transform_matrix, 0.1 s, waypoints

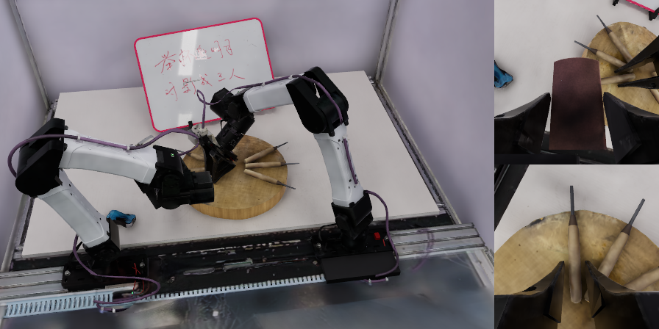R 242 32 67, -39 67 -63, 87 49 -2, 28. L 154 135 137, 88 13 -46, 30 -89 33, 66. Camera -739 62 1041, 72 -10 -69, -13 -99 0
right matrix: -0.300 0.871 -0.390 0.242 0.559 0.492 0.668 0.032 0.773 -0.017 -0.634 0.067; gripper: 0.028
left matrix: 0.374 0.302 0.877 0.154 0.428 -0.895 0.126 0.135 0.823 0.328 -0.464 0.137; gripper: 0.066

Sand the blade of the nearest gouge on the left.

right matrix: -0.305 0.868 -0.391 0.241 0.565 0.495 0.660 0.032 0.767 -0.020 -0.641 0.066; gripper: 0.018
left matrix: 0.372 0.299 0.878 0.154 0.429 -0.895 0.123 0.135 0.823 0.330 -0.462 0.136; gripper: 0.046
